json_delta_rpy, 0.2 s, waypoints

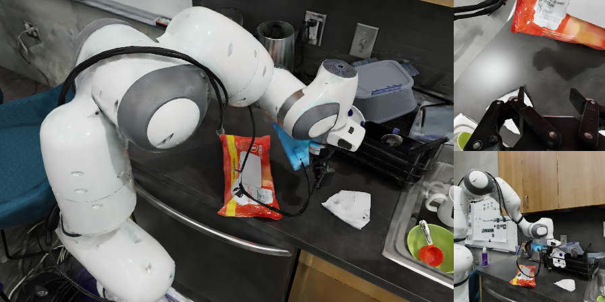R 474 -198 215, -1 2 -100, 70 71 1, 77. Camera -189 -351 1014, 58 35 -74, 52 -85 0

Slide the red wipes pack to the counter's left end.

{"arm": {"position": {"x": -1.7, "y": 29.9, "z": -0.3}, "rotation": {"roll": -1.3, "pitch": -0.7, "yaw": -4.7}, "grip": 0.91}}
